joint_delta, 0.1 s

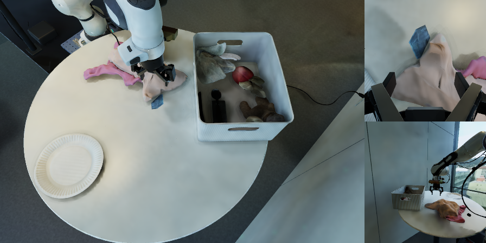R joints 7 -6 -17 -127 -1 119 55, 492 -84 97, -4 4 -100, -90 -44 2, 87. Camera 904 -405 778, -30 35 -89, 75 67 1

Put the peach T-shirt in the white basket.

R493476502451473551537501
